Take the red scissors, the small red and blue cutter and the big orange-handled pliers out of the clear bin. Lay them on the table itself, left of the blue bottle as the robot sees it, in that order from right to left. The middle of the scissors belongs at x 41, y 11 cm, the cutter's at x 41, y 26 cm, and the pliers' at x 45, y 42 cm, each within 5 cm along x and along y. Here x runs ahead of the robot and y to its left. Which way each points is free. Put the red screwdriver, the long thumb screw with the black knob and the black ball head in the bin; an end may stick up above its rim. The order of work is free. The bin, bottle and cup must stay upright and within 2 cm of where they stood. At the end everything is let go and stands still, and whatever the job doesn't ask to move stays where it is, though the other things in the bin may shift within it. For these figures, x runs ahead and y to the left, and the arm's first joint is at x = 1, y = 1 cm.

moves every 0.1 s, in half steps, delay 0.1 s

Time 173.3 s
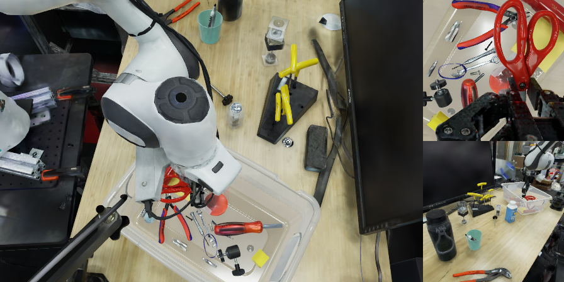C563 R493674313503600500495500600019e405540354

R461406635509504501490
R447440654508506503490
R438462673506506505490
R431476682505506506490
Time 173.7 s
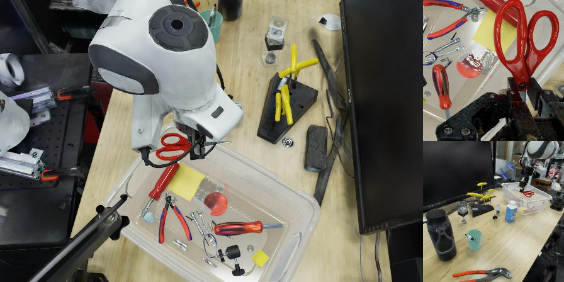C563 R492661332503600503496497600019e393533357

R427482684505506506490
R422490678504508505490
R420494670504510505490
R424510645502512504490
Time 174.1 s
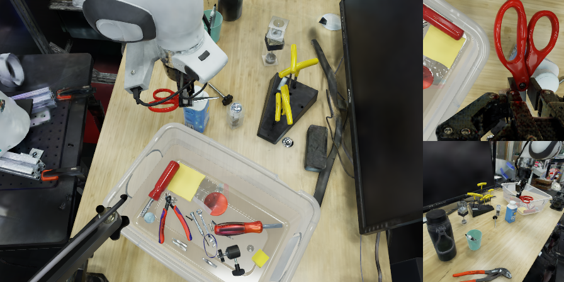C563 R485660361501600505499495600019e385530361

R429524624502516504490
R430558600500522507490
R427586586499530509490
R428620568496540512490
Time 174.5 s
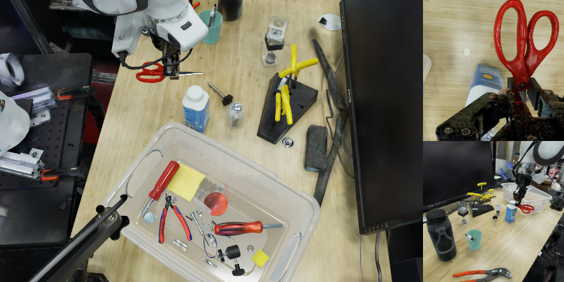C563 R476665381498600505506495600019e383530364

R429646557495546514490
R438652541496542512490
R449648529497538510490
R465620517499526509490
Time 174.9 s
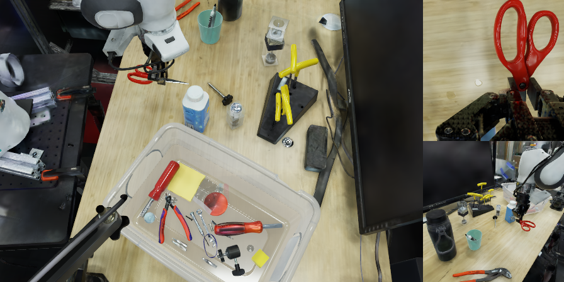C563 R466684389493600503525499597019e393534369

R480596510501518506490
R490564507500512503490
R497540508502508501490
R500524507503506500490
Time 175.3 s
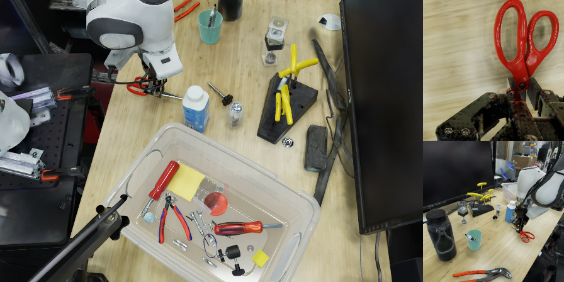C563 R462699390490599502532501595019e404540373

R500516507503506500490
R500508507
R499506504
R498504503
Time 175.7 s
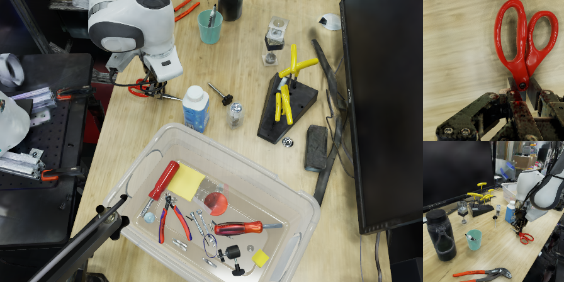C563 R463701390491600502532501595019e406541374

R498504503
R496504502
R496504502
R496504502
R496504502
R496504499
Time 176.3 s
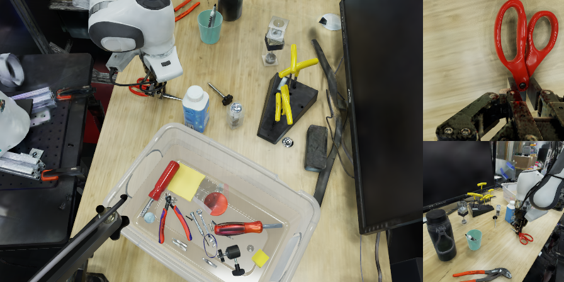C563 R463701391491600503535500594019e406541374

R496504499
R496504499
R496504499
R496502499
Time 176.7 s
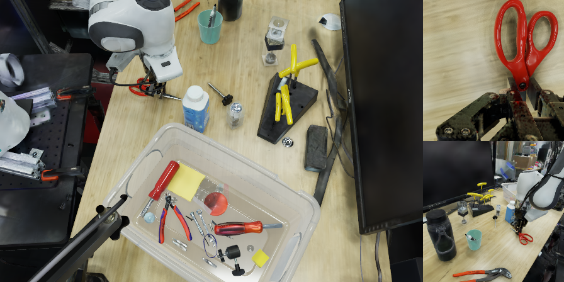C563 R463701391491600503535500594019e406541375

R498502499500498500516
R500500500500500500516
R500498500500500500516
R503494500500500500508
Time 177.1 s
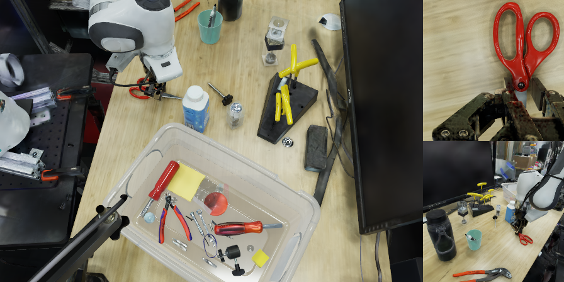C563 R462702391490599503534500594031e407541375

R508472499
R513450499
R530434502500508497500
R545422503496514499500
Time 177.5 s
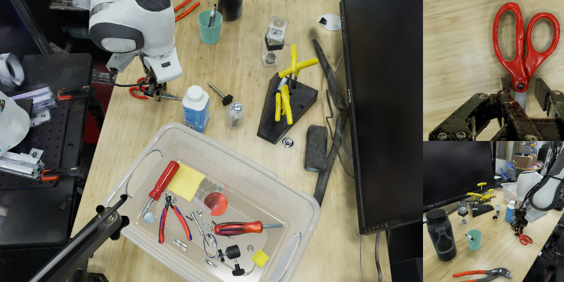C563 R463702391490599504534500594035e407542375

R578422508490530497500
R607430514485540497500
R634440514480552493500
R652452512478558493500
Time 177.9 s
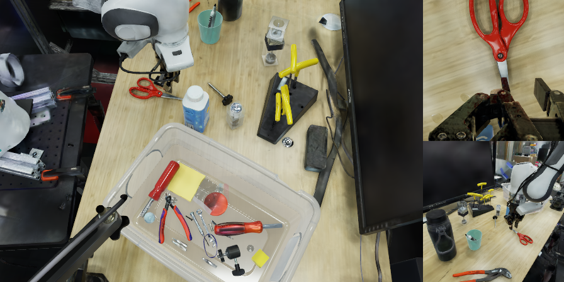C563 R474693393492600503547501588035e405541375

R656466497476558492500
R655478482476554492500
R634486469478544493500
R614488462479536495500
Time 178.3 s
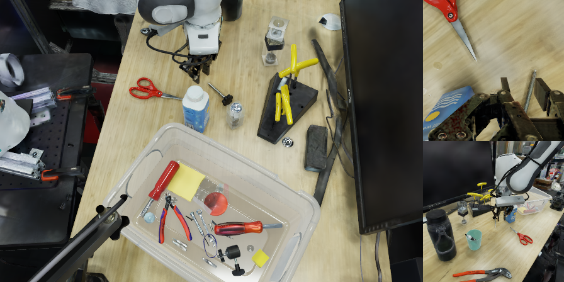C563 R495688395496600497569505573035e410545378

R575490468482524497500
R544488477486516499500
R521486485488510499500
R510482490490506500500
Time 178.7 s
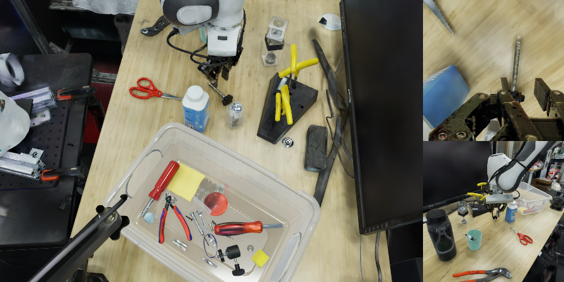C563 R506689392497600493576507564035e416550381

R505478489490504500500
R505478486490504500500
R505480489493504500500
R502486494
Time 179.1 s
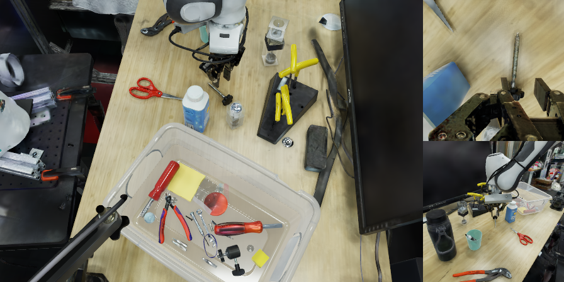C563 R507688391497599490577509563035e416551382

R498490496
R497494498
R496496499
R494496501
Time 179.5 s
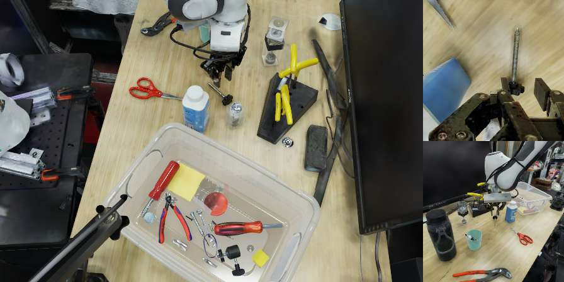C563 R507687390497599488578510562035e416551382

R494496501
R494496501
R494498501
R494500501
R494502501
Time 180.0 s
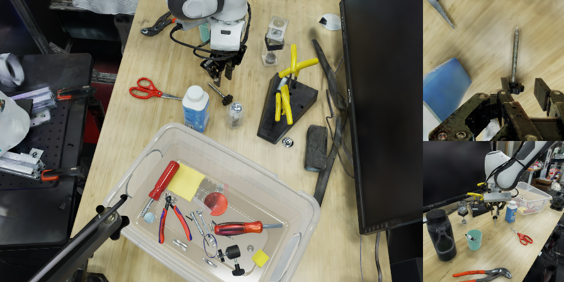C563 R507686391497599489578510562035e415550382

R496502499
hold
hold
hold
